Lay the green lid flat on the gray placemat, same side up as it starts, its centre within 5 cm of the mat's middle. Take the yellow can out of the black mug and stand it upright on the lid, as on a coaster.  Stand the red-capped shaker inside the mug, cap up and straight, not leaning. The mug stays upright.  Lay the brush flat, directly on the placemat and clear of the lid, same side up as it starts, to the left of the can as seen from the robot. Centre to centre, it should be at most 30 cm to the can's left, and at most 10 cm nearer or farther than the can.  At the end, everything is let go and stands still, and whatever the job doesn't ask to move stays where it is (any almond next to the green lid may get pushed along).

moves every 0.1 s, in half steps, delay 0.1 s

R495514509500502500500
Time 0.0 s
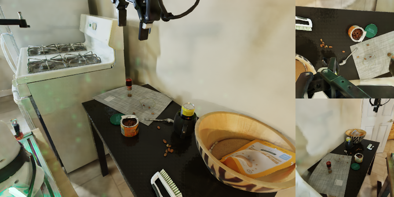C532 R493519345492598519440480578088e389462286

R490528519497504499500
R481550533497508499500
R476566548495510498500
R474566549497512497500
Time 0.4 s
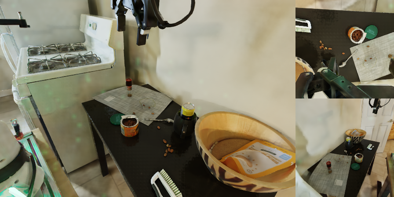C532 R491526349491598516442482579088e389462286

R471570550497512497500
R471570550499514496500
R468572554499514496500
R466574556499516496500
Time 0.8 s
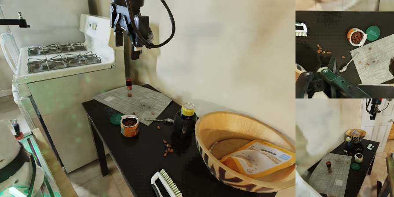C532 R488536355492599513445485582088e388462287

R465576559499516496500
R465576559499516496500
R467578558499514496500
R469578558497514497500
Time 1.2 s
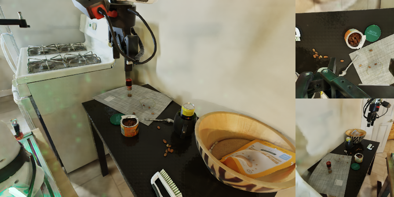C532 R483547363494599511450487586088e388462289

R470580559497514497500
R472580560497516497500
R472582560497516499500
R472582560497516499500
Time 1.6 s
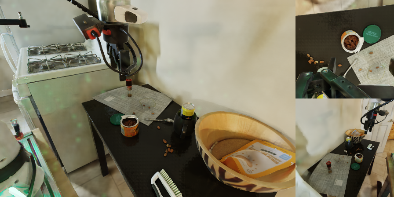C532 R477560371497600509456491589088e390460293

R472582560497516499500
R472582560496514500500
R471582561496514500500
R471582561496514500500
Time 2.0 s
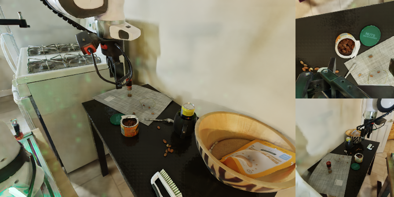C532 R473571378498600506460494591088e395459298

R471584561496516500500
R471586561496516500500
R472586560497516499500
R472588560497514499500
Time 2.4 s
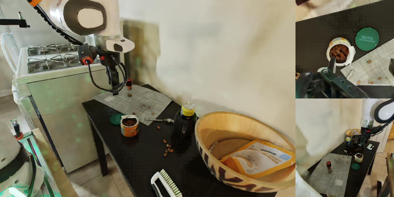C532 R468584386500600503467497594088e402457308

R474590558496514501500
R476590553496512501500
R482586546496510500500
R489576543497510499500
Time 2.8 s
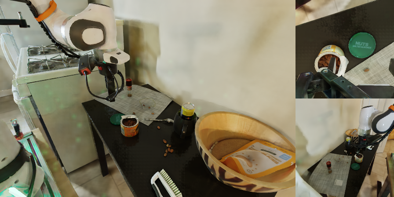C532 R464596392499600501472498596088e410457317

R494564539497508499500
R498546533497506499500
R501538530
R503532525
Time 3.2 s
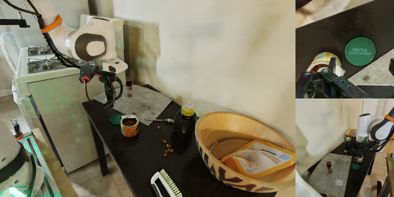C532 R462604395499600500474500597088e416458323

R504528522
R504526520
R504524520
R503524518
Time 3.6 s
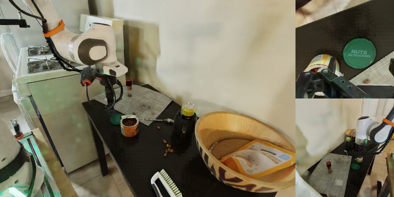C532 R462607395499600500474500597088e419459326

R503524518
R503520518
R503514518
R504508516
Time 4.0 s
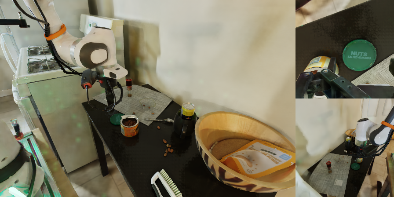C532 R462609396499600500474500597088e420460328

R504504516
R504502516
R503502514
R503504512
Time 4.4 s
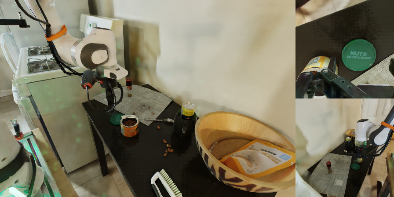C532 R463610397500600500474500597088e421460329

R501504508
R500502504
hold
hold
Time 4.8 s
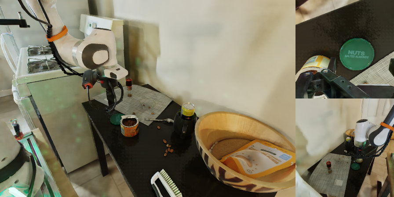C532 R463610398500600500475500597088e422461330

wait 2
R500518500
R500538500
R498558501
R497568499
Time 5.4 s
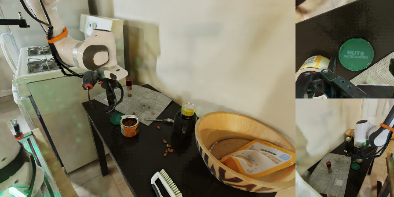C532 R462614398500600500474500597088e425462333

R500566500
R503558501
R505542502
R507534501
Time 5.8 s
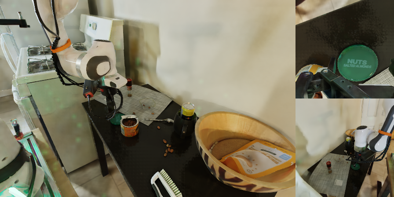C532 R461622398500600500474500597088e430465337

R507526501
R507524501
R506522500
R506522500
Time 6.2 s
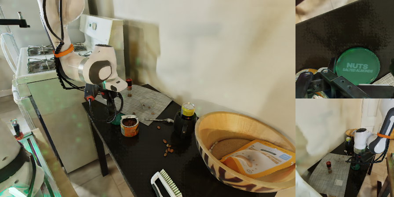C532 R461625399499600500474500597088e433467340

R506522500
R506518500
R506512500
R508506499
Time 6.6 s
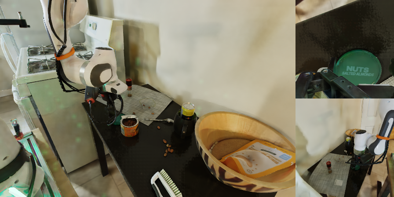C532 R461628399499600500474500597088e434468342

R508502499
R507500497
R506500498
hold
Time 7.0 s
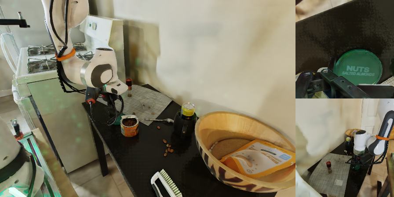C532 R462628399500600500475500597088e434469343

hold
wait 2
R500510500
R500518500
R499526498
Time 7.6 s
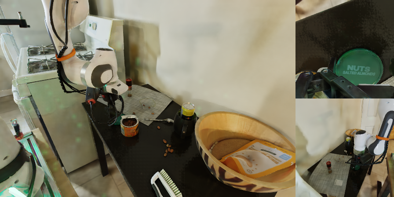C532 R462629399500600500474500597088e435469344

R500528500
R500526500
R501524502
R501522502
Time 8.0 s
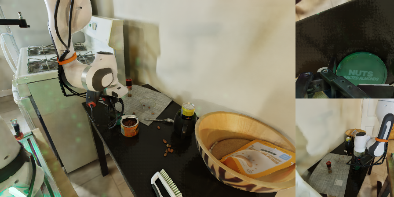C532 R462633398500600500474500597088e437471346

R500522504
R500516504
R499510503
R501506502
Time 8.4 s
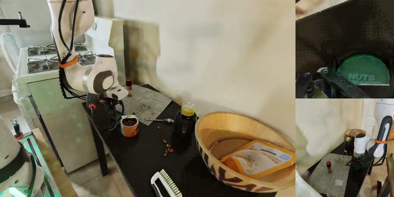C532 R462635399500600500474500597088e437473348

R500506500
R500506500
R500506500
R500506500
R499506498
R499506498
R499506498
R499506498
R499506498
R499506498
R499506498
R499506498498502501472
R499504498498502501472
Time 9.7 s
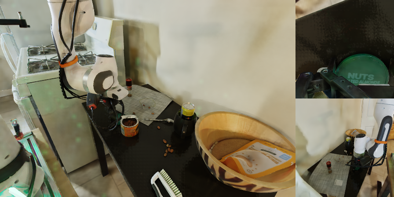C532 R462634399500600500475500597086e437473348

R497502497498502501474
R493504494498500501479
R493504494498500501479
R493502494499500503479
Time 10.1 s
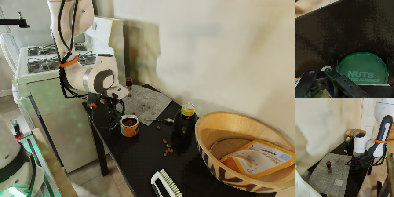C532 R463634399501600501475500597081e437472347

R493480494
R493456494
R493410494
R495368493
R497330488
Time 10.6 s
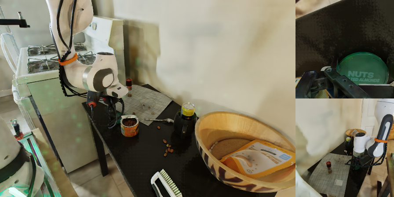C532 R463626401499600501477499597080e433468342

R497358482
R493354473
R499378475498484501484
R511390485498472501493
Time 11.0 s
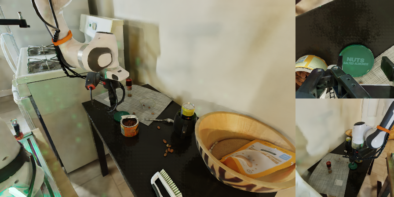C532 R464610403500600501476499597059e425462333

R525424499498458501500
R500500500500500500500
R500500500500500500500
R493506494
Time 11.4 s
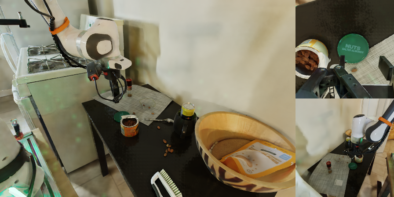C532 R466605404501600501469500595060e421460329

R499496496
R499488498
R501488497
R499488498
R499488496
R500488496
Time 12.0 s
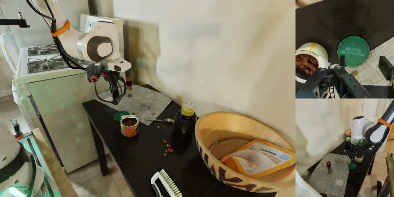C532 R466605404501600501468500595060e421460329

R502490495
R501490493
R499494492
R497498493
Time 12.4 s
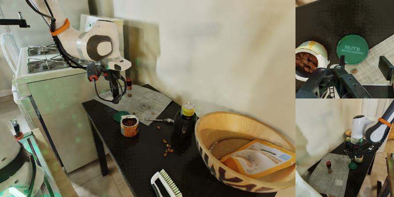C532 R467603404502600502469499595060e421460329

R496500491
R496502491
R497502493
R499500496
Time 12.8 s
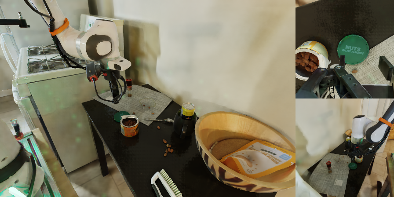C532 R466604403502600501468499595060e421460328

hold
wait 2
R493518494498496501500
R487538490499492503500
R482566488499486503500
